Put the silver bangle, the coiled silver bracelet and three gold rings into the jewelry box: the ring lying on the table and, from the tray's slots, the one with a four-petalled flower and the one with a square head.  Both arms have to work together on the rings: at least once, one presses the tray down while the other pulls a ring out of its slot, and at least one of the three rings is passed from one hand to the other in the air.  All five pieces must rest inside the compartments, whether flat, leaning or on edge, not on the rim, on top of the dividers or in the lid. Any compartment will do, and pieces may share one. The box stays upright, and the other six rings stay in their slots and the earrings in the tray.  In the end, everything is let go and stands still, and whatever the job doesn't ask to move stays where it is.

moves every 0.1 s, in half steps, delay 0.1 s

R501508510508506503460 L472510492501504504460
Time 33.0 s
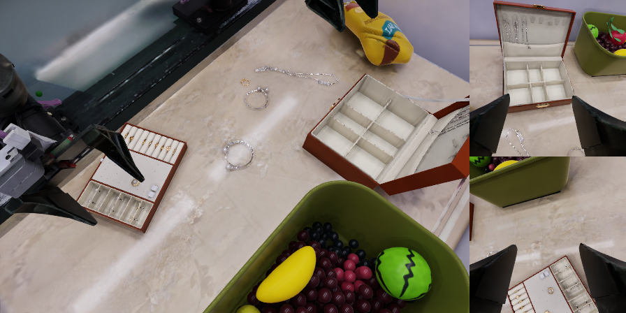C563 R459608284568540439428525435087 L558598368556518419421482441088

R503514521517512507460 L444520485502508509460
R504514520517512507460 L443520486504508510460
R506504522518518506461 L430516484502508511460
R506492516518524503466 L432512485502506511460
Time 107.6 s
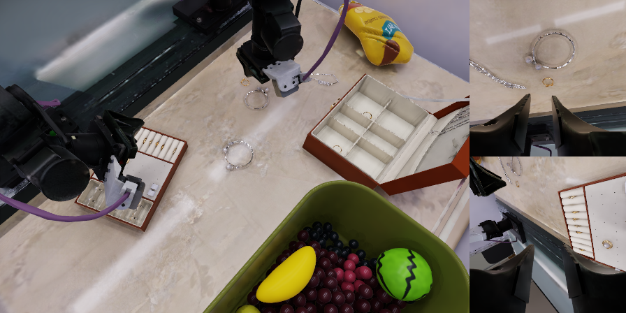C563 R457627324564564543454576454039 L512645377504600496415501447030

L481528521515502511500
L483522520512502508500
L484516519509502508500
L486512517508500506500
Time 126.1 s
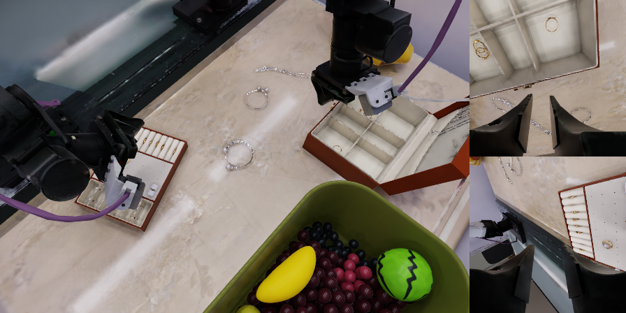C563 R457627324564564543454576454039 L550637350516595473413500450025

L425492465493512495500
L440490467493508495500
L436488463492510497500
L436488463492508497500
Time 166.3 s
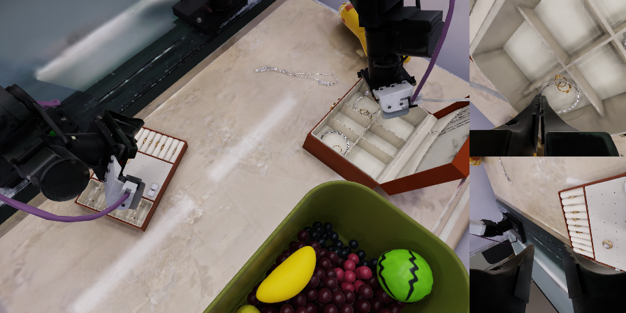C563 R457627324564564543454576454039 L584645356536588468407534489002

L495522507
L495522507
L495522507
L495520507
L497516505
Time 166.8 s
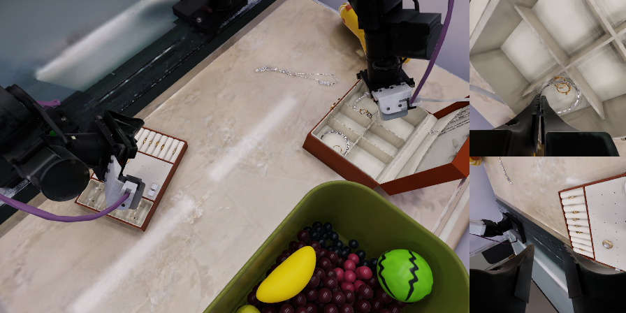C563 R457627324564564543454576454039 L584647357535588468406534489002

L497508503
hold
hold
hold
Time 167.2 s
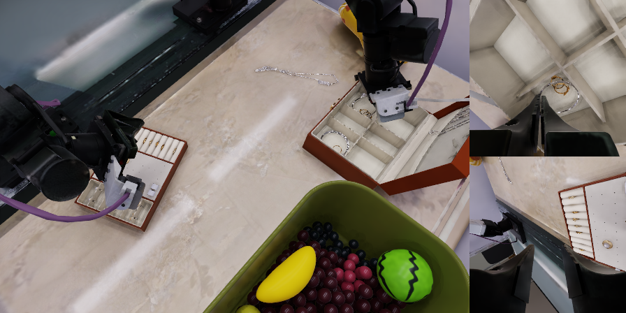C563 R457627324564564543454576454039 L584649357534589469406533490002

hold
hold
L499498498500500500514
L499498498500500500510
L499498498500500500508
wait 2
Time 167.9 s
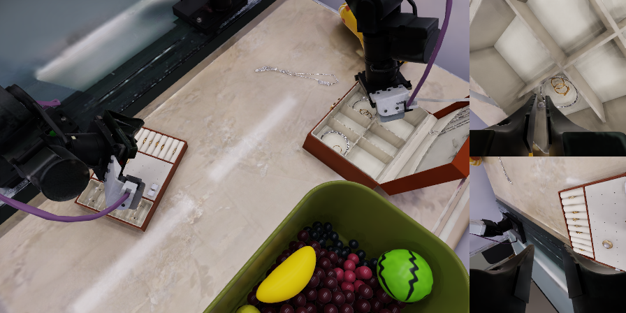C563 R457627324564564543454576454039 L584649357534589469406533490013

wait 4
L498464501498498501500
L497428503496496501500
L489390502491490505500
L484352500485484505500
L465348499475472508538
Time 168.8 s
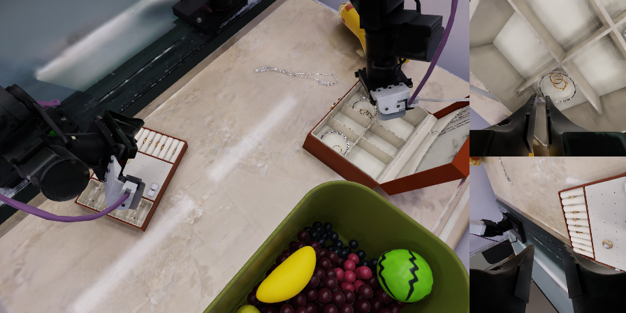C563 R457627324564564543454576454039 L583645358532590471405530489013

L446360502469462511538
L432392504468456518527
L429420506469452522500
L431450506473458524500
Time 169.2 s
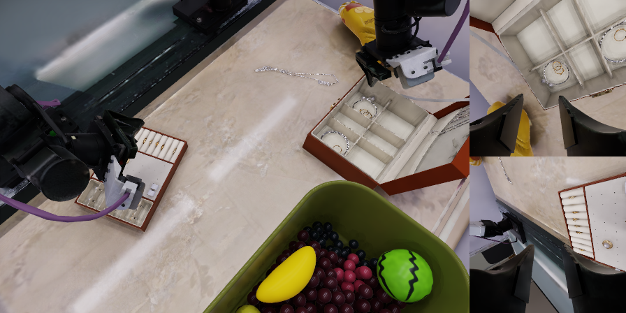C563 R457627324564564543454576454039 L579627358535587464408525470050

L438464508477462522500
L457472505482474516500
L473472502487482509500
L482474500491490505500
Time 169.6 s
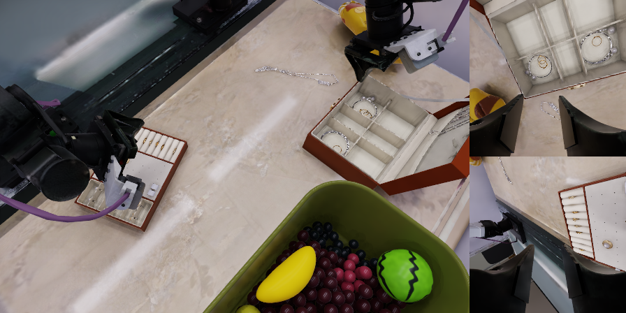C563 R457627324564564543454576454039 L572624358533587463412514455050

L487474500493494501500
L487476500494496500500
L487476500494496500500
L489476502
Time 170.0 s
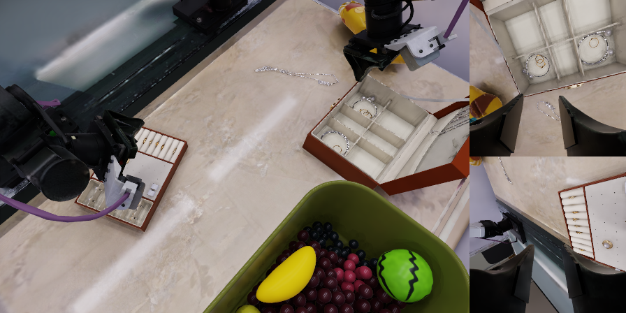C563 R457627324564564543454576454039 L571624358533586462413512452050

L493482501
L497494503
L498504501
L498508501
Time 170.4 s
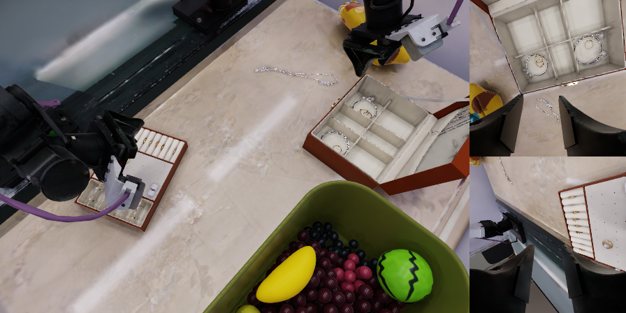C563 R457627324564564543454576454039 L570620358534585460414511450050

L500508500
L501508502
L500506500
L500506500
L502506499
L502504499
L502504499
L502504499
L502504499
L502504499
L502504499
L502504499
L502504499
L502504499
L503504500
L503504500
hold
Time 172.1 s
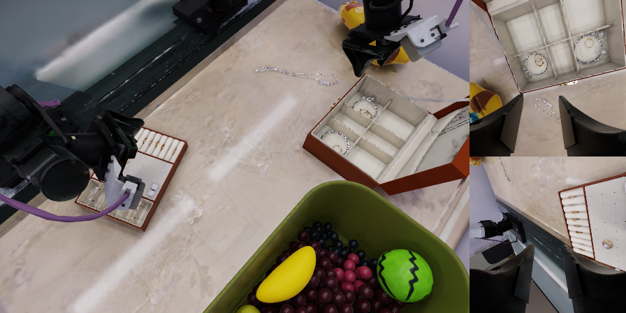C563 R457627324564564543454576454039 L569620358534585461414511450050

hold
hold
hold
hold
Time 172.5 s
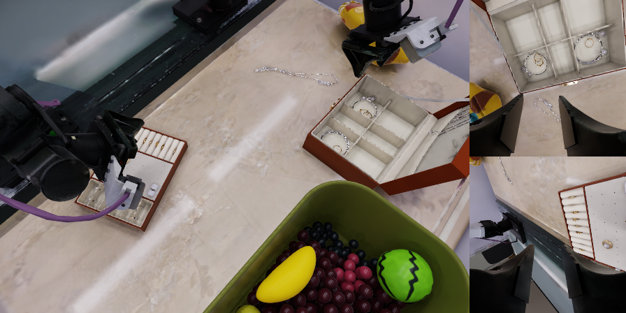C563 R457627324564564543454576454039 L569621358534586461414511450050

done
